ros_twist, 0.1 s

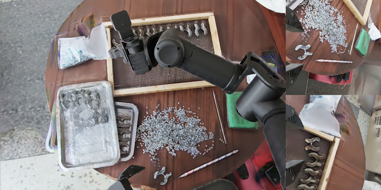R 627 -68 92, 56 4 -83, 8 -100 0, 70. L 173 26 88, 12 -71 -70, -99 -17 0, 70. Camera 165 46 1031, 27 -11 -96, -37 -93 0

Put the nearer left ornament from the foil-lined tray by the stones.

finished: true
